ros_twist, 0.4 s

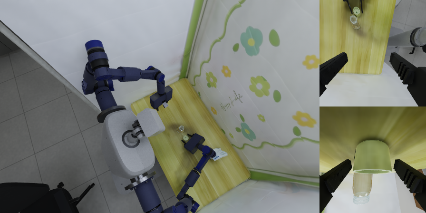R 402 -83 29, -24 67 -71, -94 -34 0, 65. L 298 156 346, -9 -24 -97, -98 -17 13, 66. Camera 117 -168 1429, 15 29 -95, 89 -46 0

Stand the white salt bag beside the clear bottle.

right_twist: {linear: {x: 0.008, y: -0.027, z: 0.344}, angular: {x: 0.00, y: 0.01, z: -0.01}}
right_gripper: {position: 0.066}
left_twist: {linear: {x: 0.000, y: 0.000, z: 0.000}, angular: {x: 0.00, y: 0.00, z: 0.00}}
left_gripper: {position: 0.065}
